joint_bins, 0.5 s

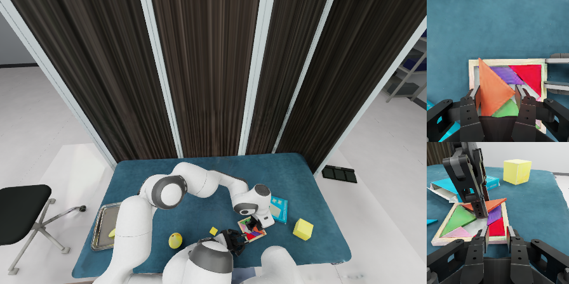R joints -75 -41 142 -152 -26 128 115, 243 -180 25, 30 -89 -35, -95 -32 0, 26. L joints -3 53 -55 -114 49 134 29, 299 -249 32, -16 -4 -99, -35 94 1, 47. Camera -47 -15 1090, 69 -1 -72, -2 -100 -1

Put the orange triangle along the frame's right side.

128 128 128 128 128 128 128 78 129 129 127 128 129 127 128 99
